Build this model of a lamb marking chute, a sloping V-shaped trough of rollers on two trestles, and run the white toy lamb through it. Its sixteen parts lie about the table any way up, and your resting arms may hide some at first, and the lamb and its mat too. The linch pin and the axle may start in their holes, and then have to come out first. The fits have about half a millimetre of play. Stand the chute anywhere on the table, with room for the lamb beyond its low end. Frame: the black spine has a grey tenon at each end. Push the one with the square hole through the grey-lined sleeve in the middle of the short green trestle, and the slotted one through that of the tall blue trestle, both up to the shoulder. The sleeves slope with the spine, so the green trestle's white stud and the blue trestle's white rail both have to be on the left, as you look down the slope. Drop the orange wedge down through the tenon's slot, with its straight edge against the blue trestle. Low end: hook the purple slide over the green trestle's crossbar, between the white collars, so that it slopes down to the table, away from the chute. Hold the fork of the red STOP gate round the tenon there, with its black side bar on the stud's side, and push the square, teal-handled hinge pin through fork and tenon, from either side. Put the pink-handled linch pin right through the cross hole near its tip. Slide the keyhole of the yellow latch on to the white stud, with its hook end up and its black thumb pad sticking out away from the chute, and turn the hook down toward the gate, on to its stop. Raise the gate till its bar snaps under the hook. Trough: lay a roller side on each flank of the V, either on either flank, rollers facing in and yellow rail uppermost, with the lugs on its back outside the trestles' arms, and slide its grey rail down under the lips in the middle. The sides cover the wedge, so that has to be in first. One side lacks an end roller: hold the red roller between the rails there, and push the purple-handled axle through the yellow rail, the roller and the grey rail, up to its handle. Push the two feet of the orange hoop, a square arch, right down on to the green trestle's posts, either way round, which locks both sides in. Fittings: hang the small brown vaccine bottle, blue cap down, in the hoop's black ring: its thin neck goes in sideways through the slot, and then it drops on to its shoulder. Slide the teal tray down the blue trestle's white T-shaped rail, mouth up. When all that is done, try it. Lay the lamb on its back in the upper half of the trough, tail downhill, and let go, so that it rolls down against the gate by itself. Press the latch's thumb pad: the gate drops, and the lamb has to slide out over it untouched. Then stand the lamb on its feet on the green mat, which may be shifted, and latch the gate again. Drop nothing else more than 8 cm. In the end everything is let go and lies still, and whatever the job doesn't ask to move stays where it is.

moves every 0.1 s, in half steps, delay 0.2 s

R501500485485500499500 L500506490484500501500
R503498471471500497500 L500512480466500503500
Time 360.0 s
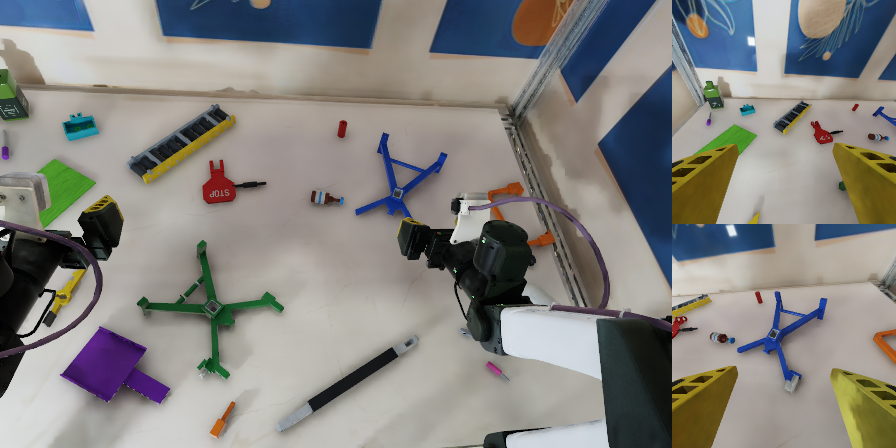C557 R562656355479540589598513517093 L427631340507520598599489495093

R501460463466500494500 L501480471454502505500
R498416468468498492500 L500446469451502508500
R497394464465496488500 L500432467445502511500
R494400450456494482500 L499446462435504513500
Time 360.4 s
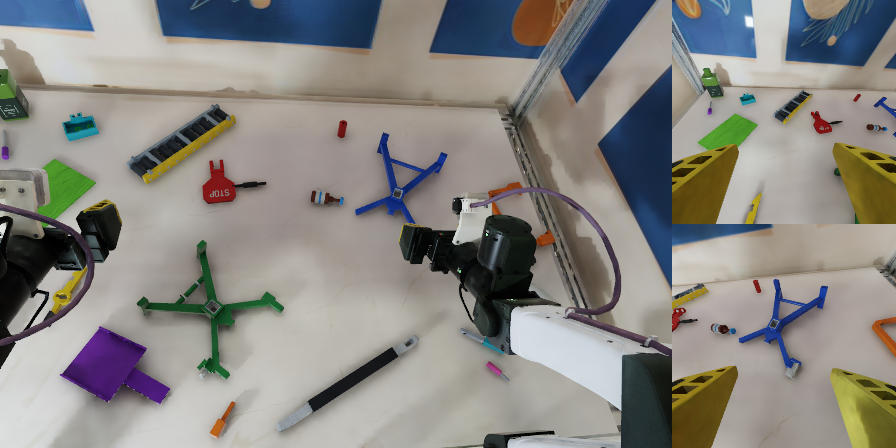C557 R563651352480550584598514515093 L427627338507534594599489496093

R493424440451494479500 L498476458435502513500
R494442436451494479500 L496502458437502512500
R498458437455494480500 L496522456441502513500
R498454439455494480500 L498514458445502513500
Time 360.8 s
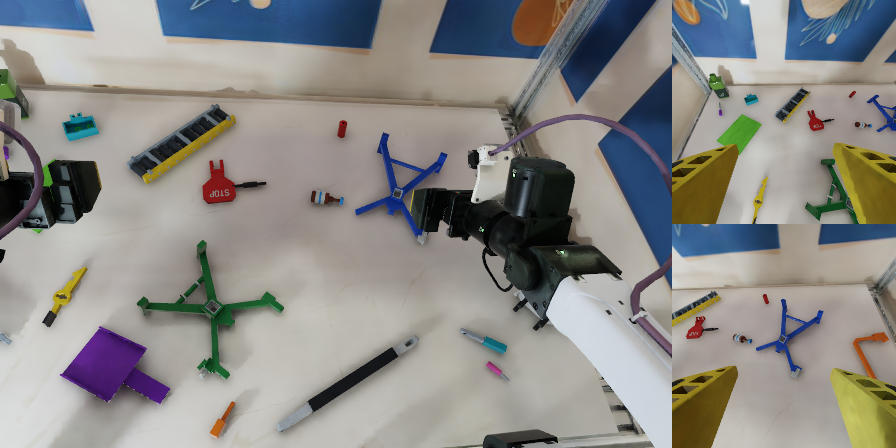C557 R561631350481562576598510516093 L427612337507554584600492497093

R495446444455494478500 L499494462448504514500
R495460452462494481500 L497488466460504512500
R496460450462494481500 L497486466460504512500
R500462445459494479500 L497488464458502512500
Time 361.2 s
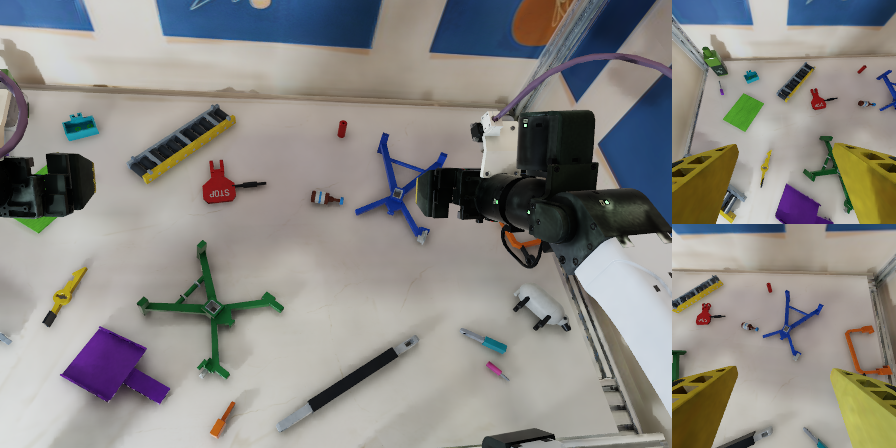C557 R558618346483574565598506518093 L427610335505571570600495498093

R497458454464494482500 L498486470461502512500
R488438478479494486500 L500470492473504509500
R482426499490494490500 L502458510481504508500
R486444503495494493500 L500466512489504506500
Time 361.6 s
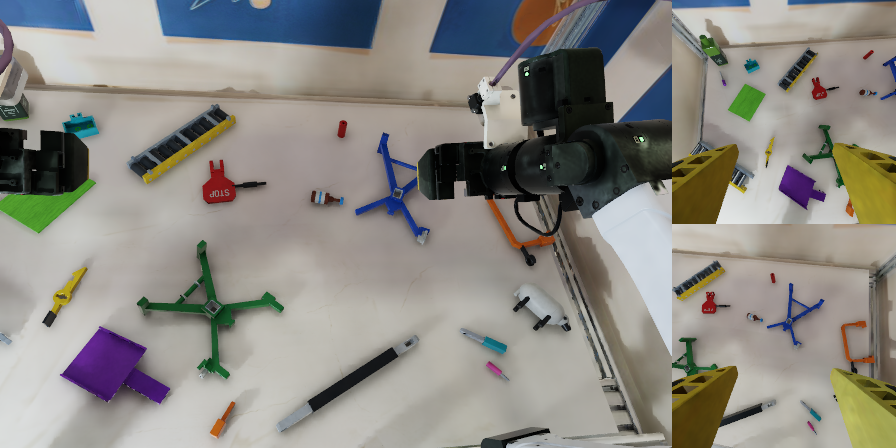C557 R556607344486582555598503521093 L427604335504581558600497498093

R497474493495498493500 L500486500491504506500
R506504478490498492500 L500508480489502506500
R505506483493498493500 L501506484491502506500
R504500489495498495500 L500500490495502505500
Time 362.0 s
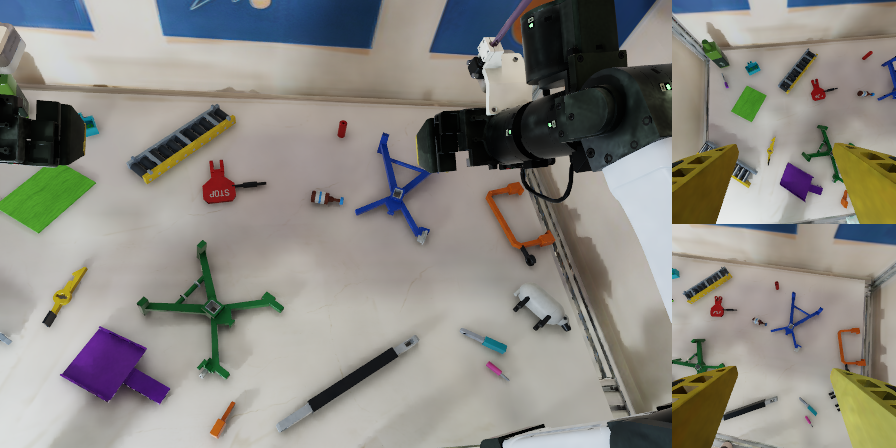C557 R554602345486583554598502522093 L427601337503583556600497498093

R502498491 L498498492497502505500
R501496494 L499498496
R501498496
hold
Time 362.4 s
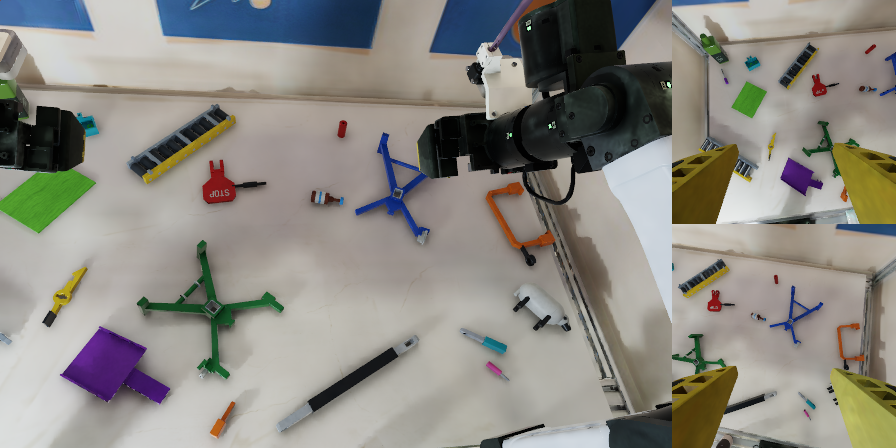C557 R555602344487584553597501522093 L427601335502584555600499497093

hold
hold
hold
R505510526507516503460
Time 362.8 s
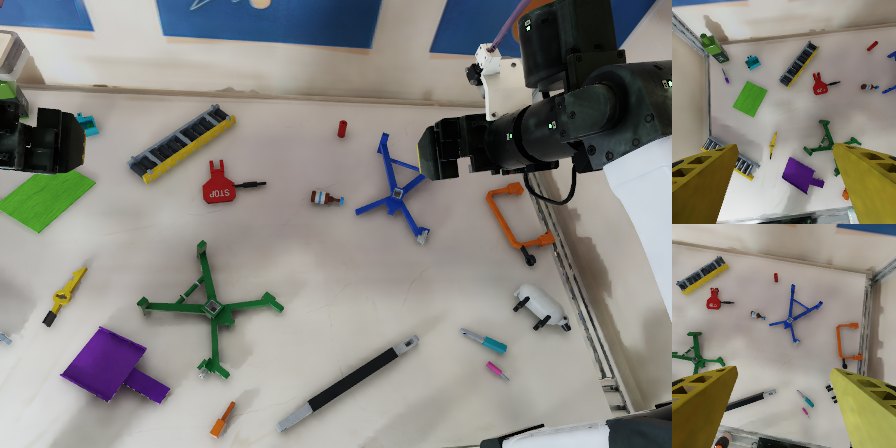C557 R555602344488584552597500523093 L427601335502584554600500497093

R509522549513532506460
R511544567514546508460
R510562575514552510473
R507550570514546510483
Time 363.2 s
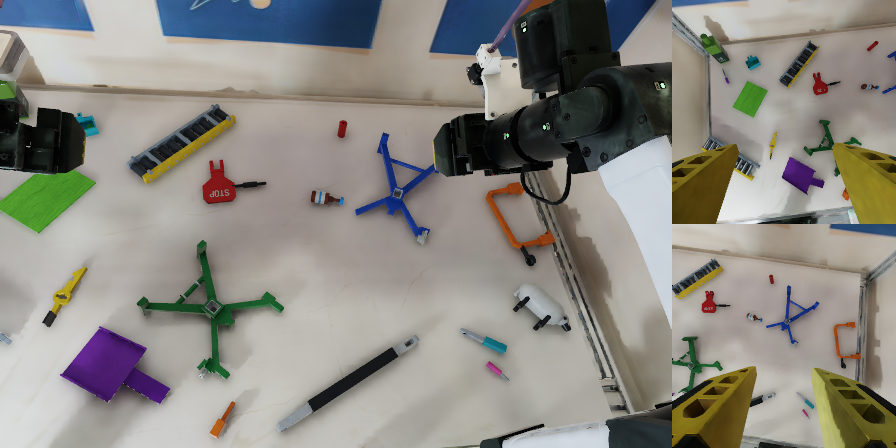C557 R556605346493584554599499515044 L427601335502584554600500497093

R507552568514546510500
R507556568514548511500
R508560562512546510500
R508570562510548510500
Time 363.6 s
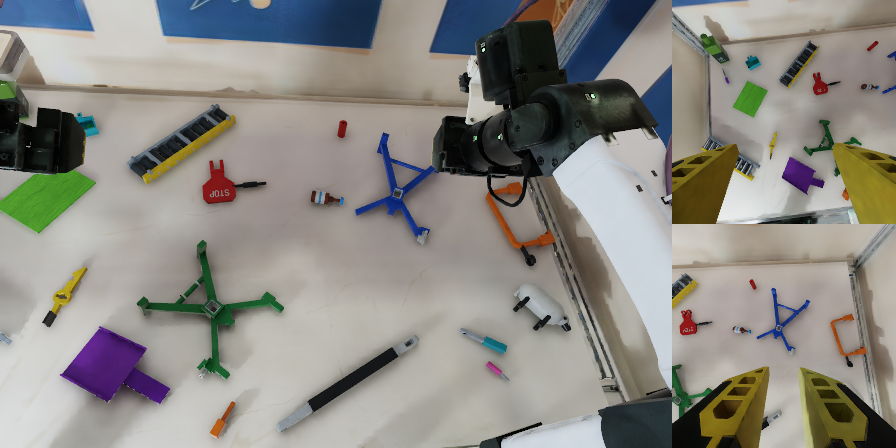C557 R557614354503583556600500495028 L427601335502584554600500497093

R508572562510550508500
R507568558510548508500
R509574557510548508500
R513576557510550508500
